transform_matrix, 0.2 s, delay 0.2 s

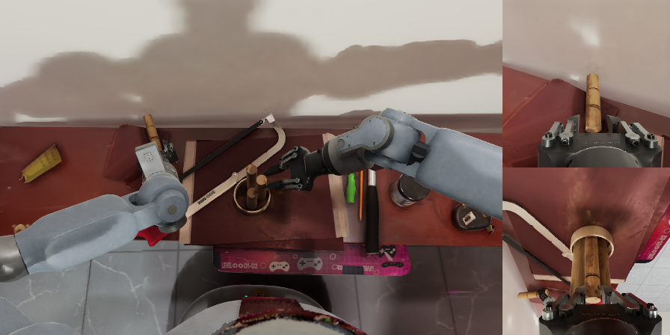R 367 -1 136, -7 70 -71, -99 -12 -2, 23. L 487 276 19, 65 27 -71, 39 -92 0, 40. Camera 109 20 993, 32 1 -95, 4 -100 0
right matrix: 0.097 -0.993 -0.069 0.367 -0.701 -0.117 0.703 -0.001 -0.706 -0.020 -0.708 0.136; gripper: 0.023
left matrix: 0.651 0.386 0.653 0.487 0.272 -0.923 0.274 0.276 0.708 -0.001 -0.706 0.019; gripper: 0.040

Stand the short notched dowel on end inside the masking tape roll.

right matrix: 0.098 -0.993 -0.069 0.367 -0.701 -0.118 0.703 -0.001 -0.706 -0.020 -0.708 0.135; gripper: 0.038
left gripper: 0.000
